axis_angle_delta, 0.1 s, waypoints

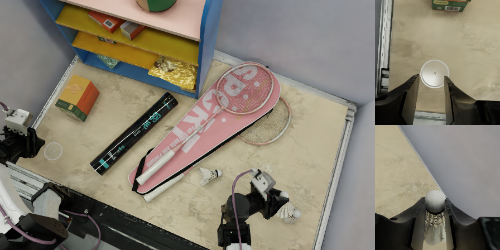R 290 -357 167, 71 -70 -10, -54 -63 56, 22. L 157 448 135, 70 6 -71, 10 -99 1, 32. Camera 135 -106 1047, 27 11 -95, 39 -92 0

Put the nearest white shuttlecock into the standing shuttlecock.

right position: -1.1 -4.9 1.2; rotation: 0.36 -0.73 -0.59 26.8; gripper: 0.0
left position: -0.1 0.0 0.0; rotation: -0.06 0.85 -0.52 0.5; gripper: 3.2
